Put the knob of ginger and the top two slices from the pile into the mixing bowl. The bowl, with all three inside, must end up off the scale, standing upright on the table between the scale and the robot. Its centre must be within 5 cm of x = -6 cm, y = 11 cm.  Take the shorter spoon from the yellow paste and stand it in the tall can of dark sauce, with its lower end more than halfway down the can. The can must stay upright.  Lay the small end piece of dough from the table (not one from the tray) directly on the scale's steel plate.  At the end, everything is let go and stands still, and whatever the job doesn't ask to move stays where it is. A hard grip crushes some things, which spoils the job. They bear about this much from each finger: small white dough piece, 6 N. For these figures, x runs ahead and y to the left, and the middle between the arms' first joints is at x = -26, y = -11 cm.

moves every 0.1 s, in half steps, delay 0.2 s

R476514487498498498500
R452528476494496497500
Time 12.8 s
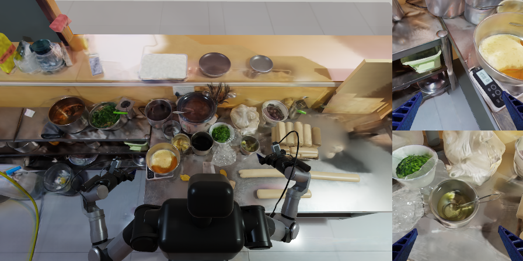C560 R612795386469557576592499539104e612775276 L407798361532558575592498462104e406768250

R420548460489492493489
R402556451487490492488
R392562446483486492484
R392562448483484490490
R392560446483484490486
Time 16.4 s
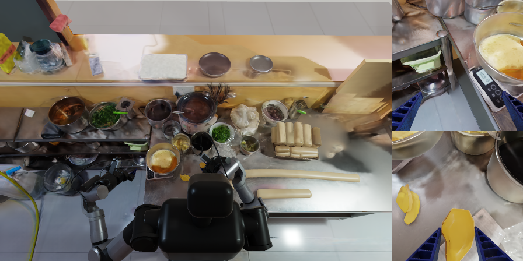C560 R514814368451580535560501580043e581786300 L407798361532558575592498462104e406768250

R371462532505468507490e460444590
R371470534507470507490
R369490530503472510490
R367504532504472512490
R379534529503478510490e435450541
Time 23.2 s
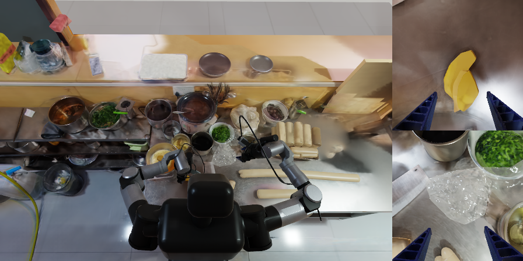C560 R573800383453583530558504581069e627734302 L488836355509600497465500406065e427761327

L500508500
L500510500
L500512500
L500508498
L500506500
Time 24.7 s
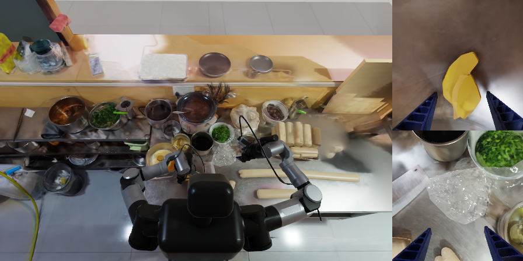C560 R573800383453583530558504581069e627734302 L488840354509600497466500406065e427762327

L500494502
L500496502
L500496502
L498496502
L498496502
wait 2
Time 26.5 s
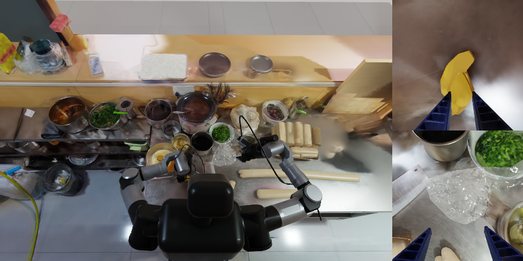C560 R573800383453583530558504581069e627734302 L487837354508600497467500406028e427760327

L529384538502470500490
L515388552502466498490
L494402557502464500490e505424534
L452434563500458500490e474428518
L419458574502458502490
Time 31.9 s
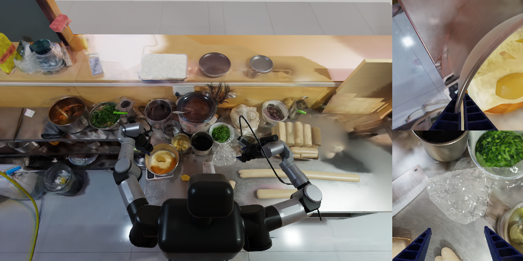C560 R573800383453583530558504581069e627734302 L430823388523597492591476467006e423742334

L503466451
L501474417
L505492402
L504502398
L505502400
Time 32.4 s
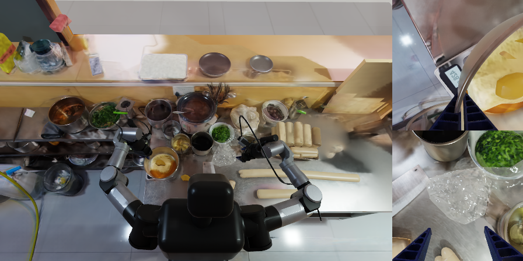C560 R573800383453583530558504581069e627734302 L431818377523597492592476468005e408741322

L507500400
L507500400
L505504400
L505508400
L503520405
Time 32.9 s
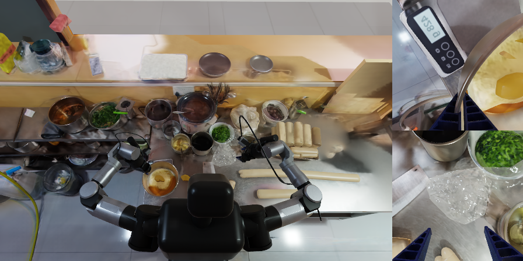C560 R573800383453583530558504581069e627734302 L431818351523597492591476467005e392736302

L504526413
L503532431
L501536449e494500473
L500534470e496514482
L504528483
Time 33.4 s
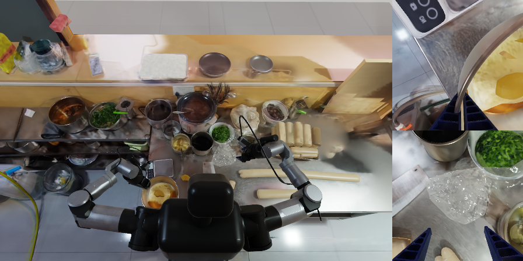C560 R573800383453583530558504581069e627734302 L432823332523597492591476467005e387726290

L504514497502500500531
L501508496500500500531
L498506498500500502522
L496506499500500502505
L498504498
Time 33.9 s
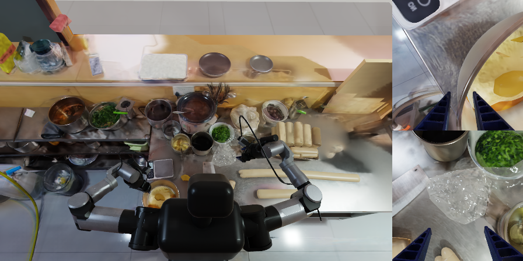C560 R573800383453583530558504581069e627734302 L433827328523597492591476467032e387728288

L498504498
L498504498
R495510478482514498500 L488468504
R488522459466526499500 L479434509
R480532444453538494500 L466412515502500500510
R479538434440550488500 L459406512500498500510
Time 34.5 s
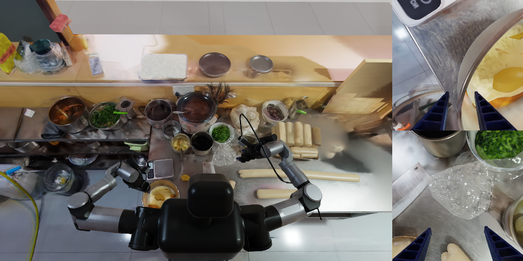C560 R573801380455586526565511575069e626734304 L431823328523597492591475467035e387725288

R477536435437554482500 L439440528500498502511
R482536440441558480500 L423474545500498502506
R484534440444560473500 L436490533
R484534440443558469500 L454492520
R479532438449558467505 L476496505
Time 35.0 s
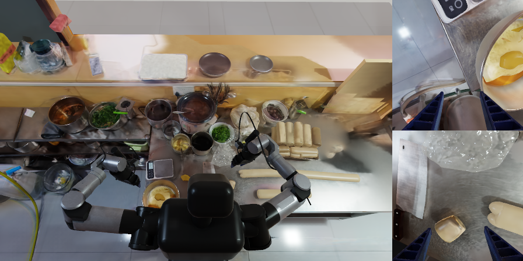C560 R568810363474596494594527521069e618738316 L418808334523597491591475467048e387712287

R481532436452558460505 L490498501
R484532440461546463500
R485532448467538468500
R491528461481524480500e480498517
R493524475491510491500e493488509
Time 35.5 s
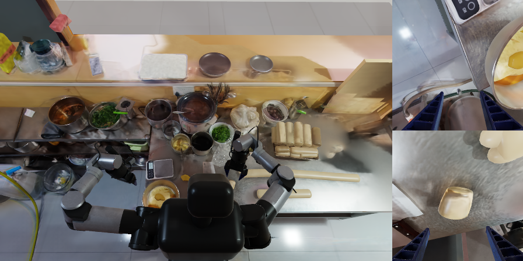C560 R564819347493592462594493466073e606744326 L414808336523597492591475467049e387712287

R503514490497504494500
R499506496
hold
hold
hold
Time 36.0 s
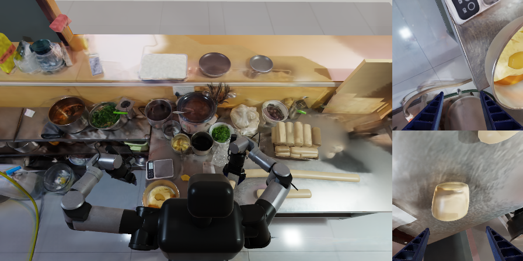C560 R563823343496590456590484459073e604744328 L414808336523597492591475468049e387712287

R494524499500508500500
R488548500502516500500
R490560487500512498500
R493556479
R495542478498500500486
R498530484500500500486
R499516492500500500483
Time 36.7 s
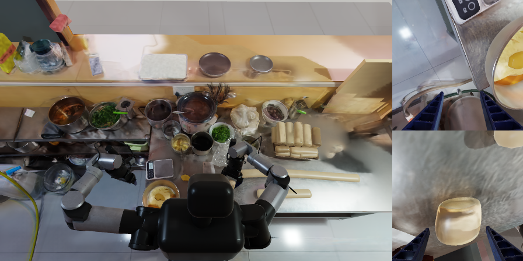C560 R561834340493590457586484452071e603749327 L413808336523597492591475468049e387712287

R499506496500500500490
R498500500500500500495e499492506
Re499492506
hold
hold
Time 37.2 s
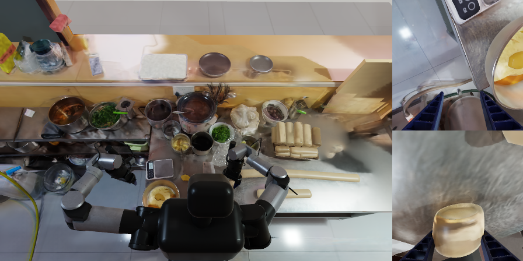C560 R561837339493590457586484452054e603750326 L413808336523597492591475468049e387712287

R483488506
R465474513
R436468521504510501500
R421470527508520499500
R434480519506518501500
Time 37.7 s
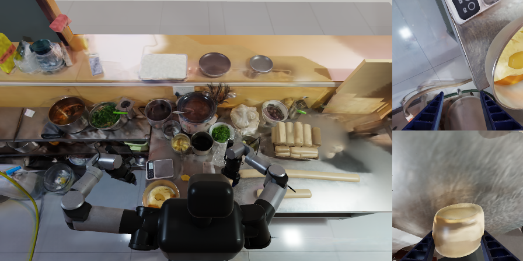C560 R556834341493590457585483450054e601749328 L413808336523597492591475468049e387712287

R454488514504512501500
R479494507502506500500
R488496504
hold
hold
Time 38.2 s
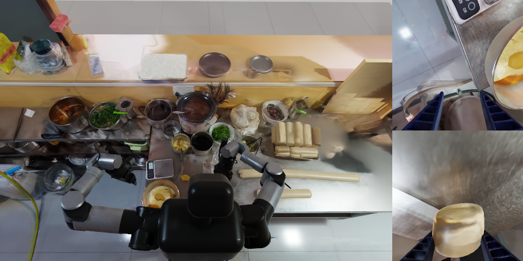C560 R545831344488592462579485440054e598748330 L413808336523597492591475468049e387712287

hold
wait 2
R471494508502512502500
R442490516504524501500
R405484525508536503500
R383482532510546503500
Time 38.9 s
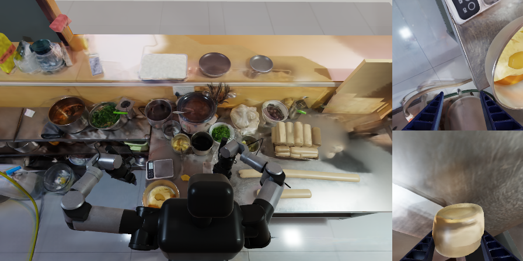C560 R541830345486592464574486435054e597748331 L413808336523597492591475468049e387712287

R375482531511550507500
R377486531509554509500
R378488527506554511500e466532501
R378490523504552512500e459538497
R378492521500554516500
